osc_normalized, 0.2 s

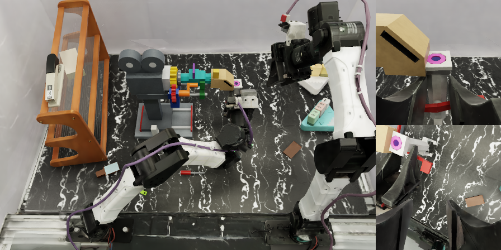R 360 -227 288, 40 41 -82, 34 -90 -28, 46. L 389 -121 203, 97 4 25, 4 -100 1, 26. Camera -172 -4 921, 52 4 -85, 2 -100 -4

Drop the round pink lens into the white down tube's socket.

[0.000, 0.000, 0.000, 0.000, 0.000, 0.000, -0.06, -0.001, 0.033, -0.003, 0.017, -0.009, -0.014, 1.00]
